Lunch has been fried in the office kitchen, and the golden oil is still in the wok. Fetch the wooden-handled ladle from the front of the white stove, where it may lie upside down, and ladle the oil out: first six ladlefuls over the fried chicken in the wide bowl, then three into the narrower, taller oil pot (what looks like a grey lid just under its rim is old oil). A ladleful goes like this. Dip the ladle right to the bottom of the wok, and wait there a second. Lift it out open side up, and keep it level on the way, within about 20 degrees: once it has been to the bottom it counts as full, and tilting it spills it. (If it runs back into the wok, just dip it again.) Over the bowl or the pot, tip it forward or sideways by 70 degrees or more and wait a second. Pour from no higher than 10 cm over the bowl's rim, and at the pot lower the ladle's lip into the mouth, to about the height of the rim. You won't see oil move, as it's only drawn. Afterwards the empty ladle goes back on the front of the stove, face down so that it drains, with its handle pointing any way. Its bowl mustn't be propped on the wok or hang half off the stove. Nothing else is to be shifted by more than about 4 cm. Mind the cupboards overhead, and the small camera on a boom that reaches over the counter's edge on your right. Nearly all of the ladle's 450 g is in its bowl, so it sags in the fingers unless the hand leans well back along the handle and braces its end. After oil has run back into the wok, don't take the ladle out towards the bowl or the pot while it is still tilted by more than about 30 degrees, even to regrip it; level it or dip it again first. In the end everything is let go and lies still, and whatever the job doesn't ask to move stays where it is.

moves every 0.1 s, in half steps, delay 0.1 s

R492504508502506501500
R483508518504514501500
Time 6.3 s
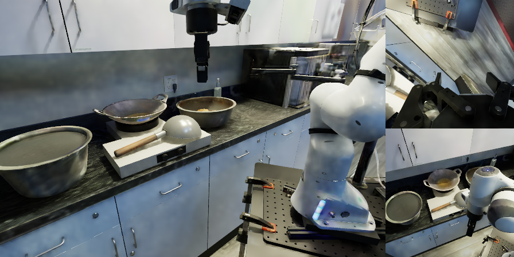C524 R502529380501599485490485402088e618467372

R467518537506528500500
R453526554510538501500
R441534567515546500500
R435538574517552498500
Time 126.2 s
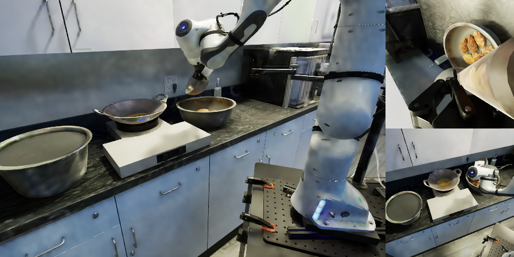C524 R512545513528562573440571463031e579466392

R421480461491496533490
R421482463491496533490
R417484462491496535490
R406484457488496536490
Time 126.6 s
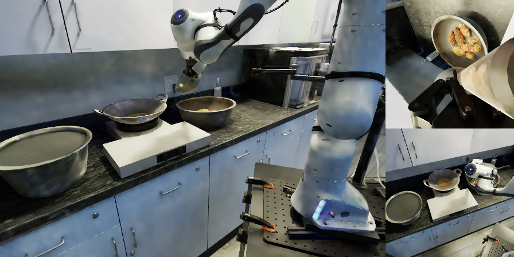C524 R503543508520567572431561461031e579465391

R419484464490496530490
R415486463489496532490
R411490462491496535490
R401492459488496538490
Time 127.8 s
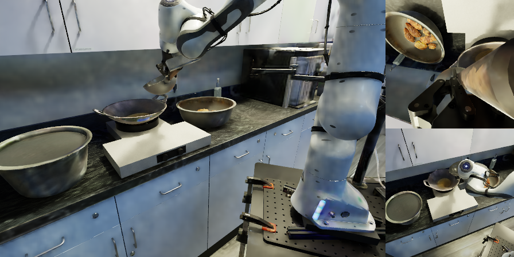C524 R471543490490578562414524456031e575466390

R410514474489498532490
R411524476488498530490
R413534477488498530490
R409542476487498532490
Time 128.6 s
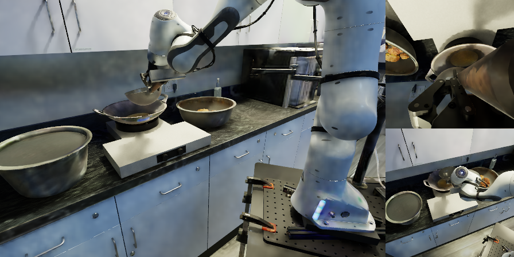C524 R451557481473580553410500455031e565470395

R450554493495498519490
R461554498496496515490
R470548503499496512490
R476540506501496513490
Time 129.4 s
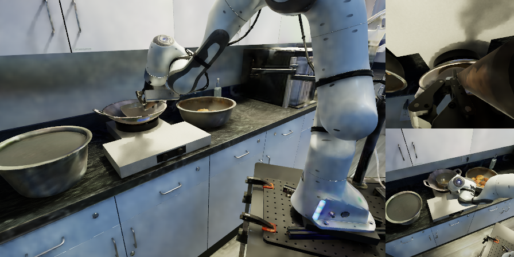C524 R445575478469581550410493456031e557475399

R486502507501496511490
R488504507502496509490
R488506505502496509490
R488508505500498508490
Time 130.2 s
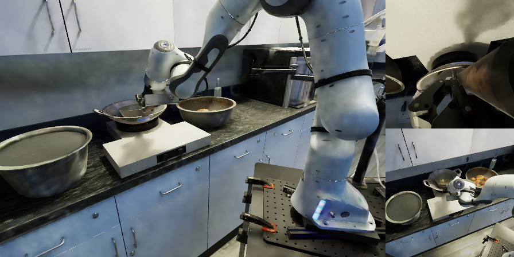C524 R444578478467580550411492455031e555476399

R494506507498498506490
R494506507498498506490
R494506507498498506490
R495506505
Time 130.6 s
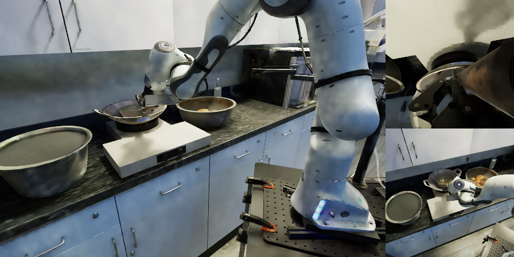C524 R444578479466579550411491455031e554476400

R496504501
hold
R499500496
R499500496
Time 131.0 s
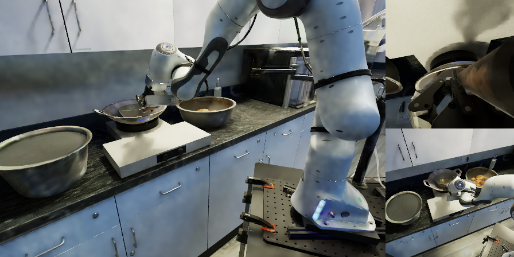C524 R443579480465579550412490454031e554477400

R499500496
hold
hold
hold
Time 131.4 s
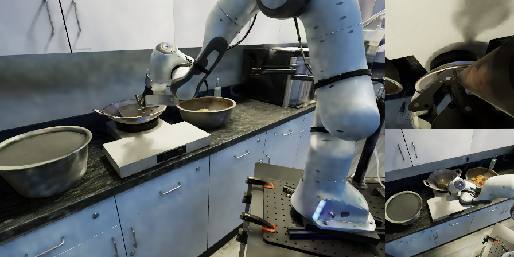C524 R443579479465579550411489455031e554477400

hold
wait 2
R502496499
R502490499
R502484499
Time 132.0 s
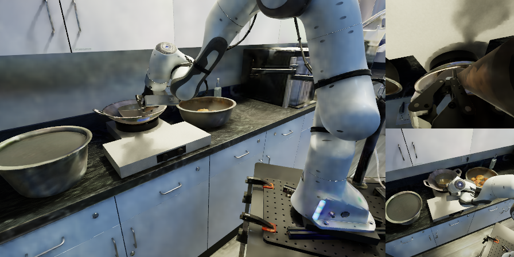C524 R443578479464579550412489455031e554477400

R502478499
R502474499
R502470499
R504468499
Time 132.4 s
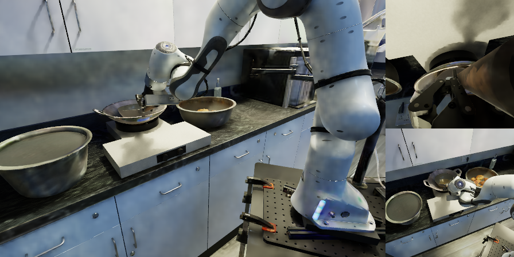C524 R443578479464579549412489454031e554477400

R506464502
R508462502
R507460504
R509444504
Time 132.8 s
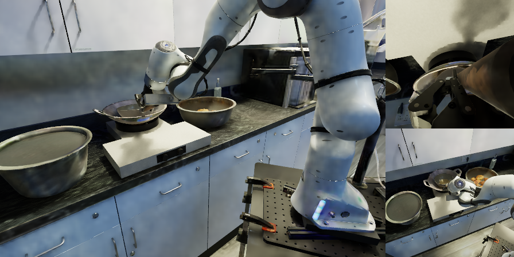C524 R442578479464580548412488454031e554476399

R509430504
R506400500
R503376495504500499490
R495352472504494501490
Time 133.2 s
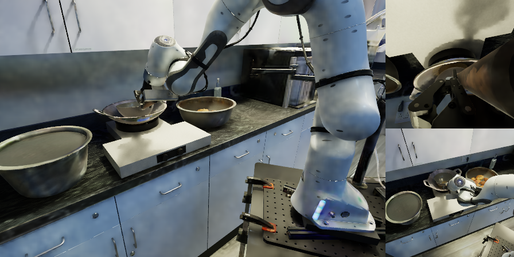C524 R442572478464580548412488454031e556475398

R488340453506490502490
R484362436506486502490
R482388429506486500490
R481416425506486500490
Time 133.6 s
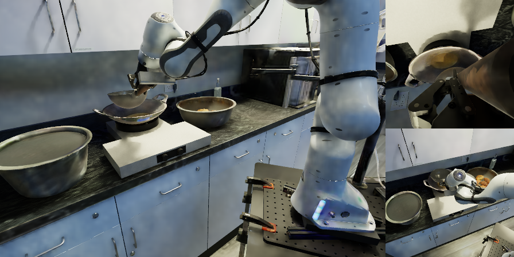C524 R438552469460579547415488448031e563470393

R488442445504490499490
R486458443504488499490
R485464438504486499490
R480466428506484502490
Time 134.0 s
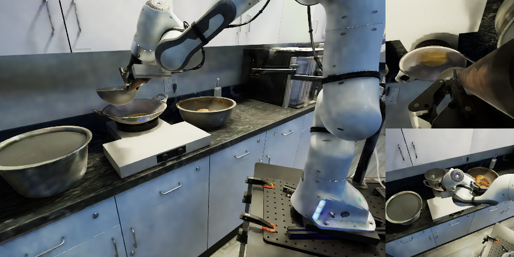C524 R433548458457578545419488442031e565469390

R487466439504488501490
R484468436506486502490
R482472433506486502490
R478476426507484504490
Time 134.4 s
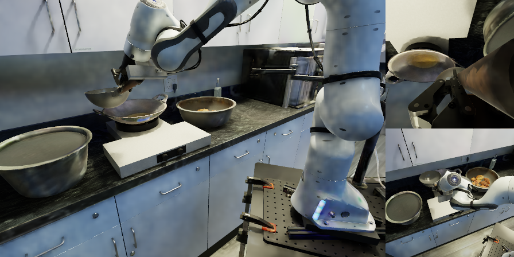C524 R428548447454578541424488437031e565469388

R483476440507486504490
R479480439507486504490
R475482439509484506490
R468486434509482506490
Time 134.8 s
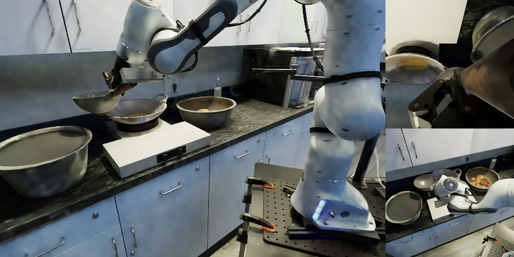C524 R425549437452579538428489432031e564469387

R473486447508486508490
R467492446506486508490
R461496442506486508490
R455500434506484508490
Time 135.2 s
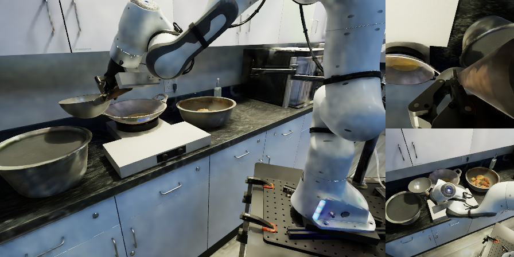C524 R421551426448578535435489425031e563469386

R462496449506488508490
R457498445509486506490
R452498446511484507490
R444498440513482506490
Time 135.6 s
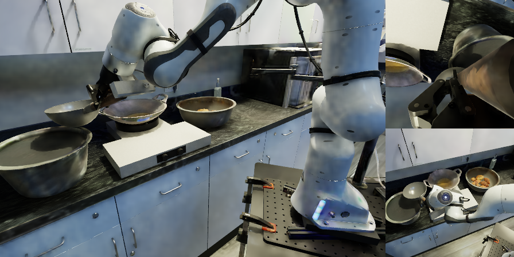C524 R417555417445578532441491420031e560470385

R446492453511486507490
R442494452518482501490
R441494456528478497490
R450488470526482496490
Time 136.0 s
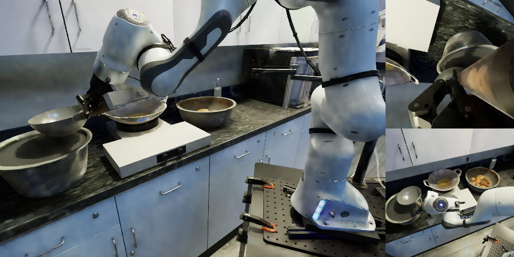C524 R412559406443577530450498413031e556472384

R458484485531484492490
R465480499538484487490
R472472513546482483490
R475468518551482480490
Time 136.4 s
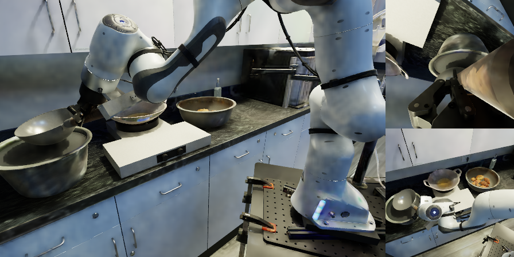C524 R409561401446576535460514409031e552474382

R477462523553482481490
R478460527553482481490
R480456530553482479490
R481454534553484479490
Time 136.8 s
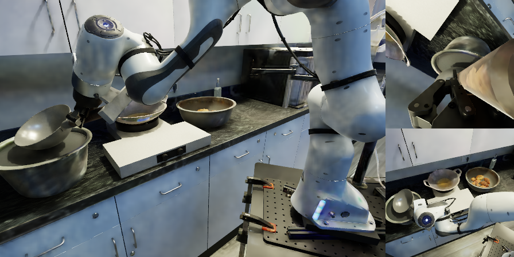C524 R408561402451574545472535411031e550475380

R480452536553484479490
R480450536553484481490
R480448536555484481490
R480446538555484481490
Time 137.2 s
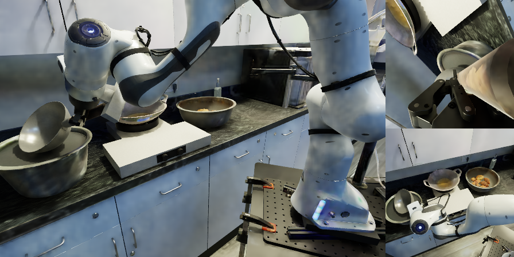C524 R408559404455568558489560421031e547477378

R480442536555486479490
R480440536555486479490
R478438536555484481490
R477436533555484481490
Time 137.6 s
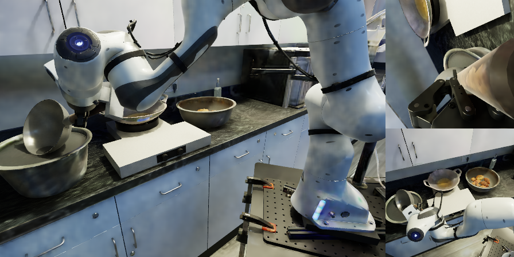C524 R408557406458560568506577437031e545478376

R477438531550486484490
R478440529545490487490
R478440527539492492490
R478440527537492493490
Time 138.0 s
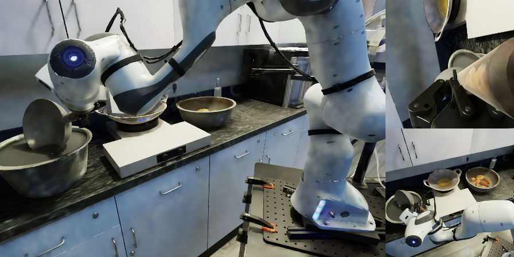C524 R407554407458551575520586453031e544479375

R479444525530494497490
R481448524522498502490
R484452523515502506490
R484452521513502507490
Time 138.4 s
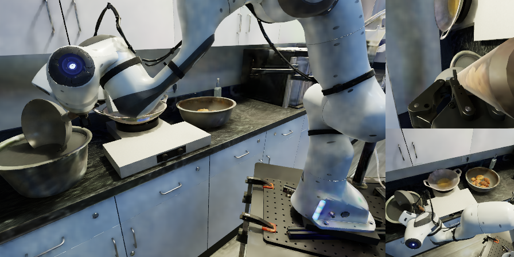C524 R406553408457548577526588460031e543480374

R484452521512504509490
R485454519512504509490
R488460515510504509490
R491476510506502508490
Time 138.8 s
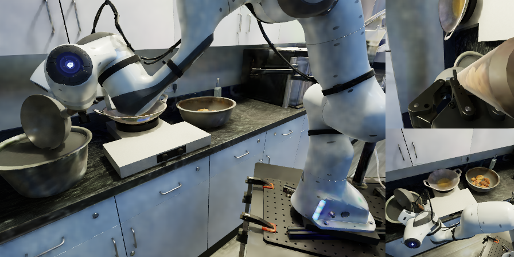C524 R405548410457544579524590464031e543480374

R495490505503502505490
hold
R500506500
R501504498
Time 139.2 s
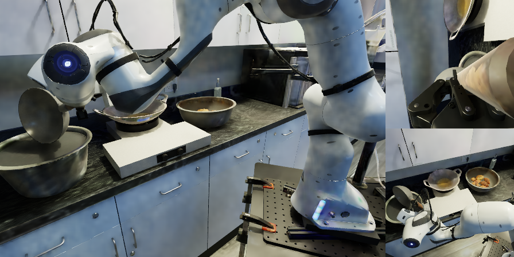C524 R404547410457542580522591465031e543480374

hold
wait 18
R507494504495502503490
R513490507488506505490
R522482518478514513490
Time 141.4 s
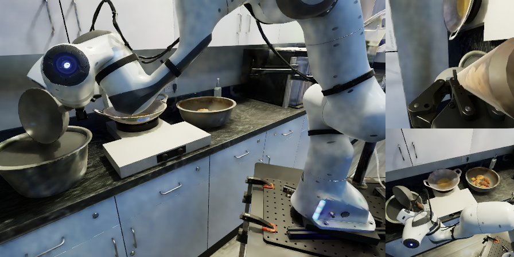C524 R404546410457542580521591464031e543480374

R530476527469520517490
R542474538461524521490
R548476546458528524490
R554482554456530526490
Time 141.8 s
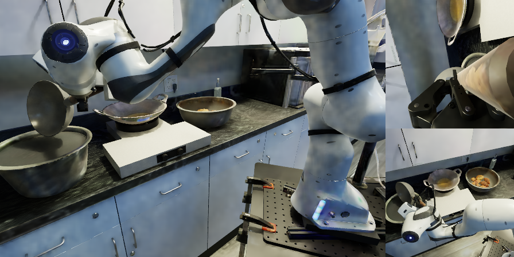C524 R408542415462548579510587452031e546478375

R557490557455530528490
R558496561455530528490
R559500565457530530490
R561504568459532530490
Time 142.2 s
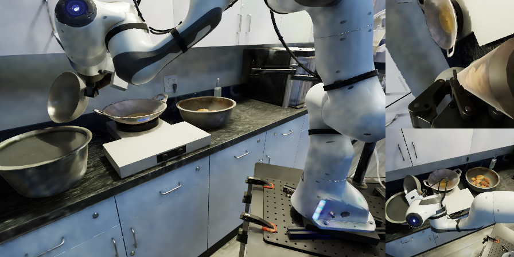C524 R416539425469558575490576436031e552474379

R558506569461532531490
R544508545469522523490
R540508546471522525490
R539508548468524527490
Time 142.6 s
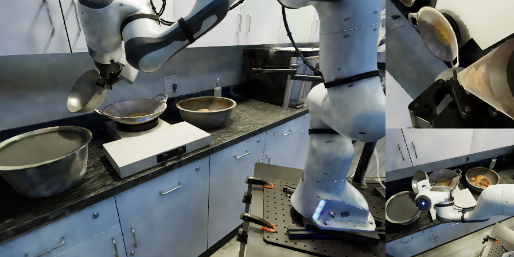C524 R425538437474567570468562429031e557471382

R528508534475518524490
R531508546472520526490
R534508552471524530490
R537512564469528533490
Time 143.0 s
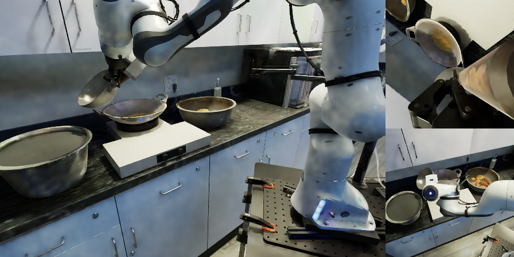C524 R429539444475571566455552427031e560470384

R539512572467532537490
R536516576467534539490
R534520575466534541490
R528528574468532541490
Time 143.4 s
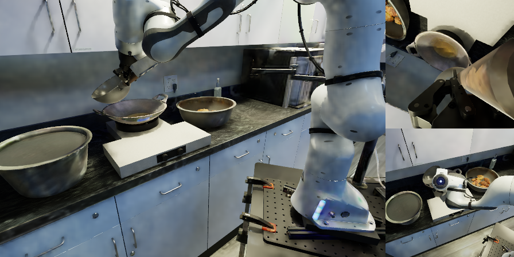C524 R437541458475577559433530432031e564469387

R526534573471532540490
R516526550479522532490
R509536544480520530490
R503548542482520530490
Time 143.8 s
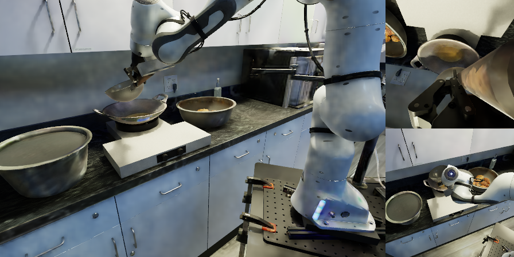C524 R441545468473579555421515440031e565469389

R501554544482520530490
R498572545484518529490
R495582542485516525490
R492592537488514524490
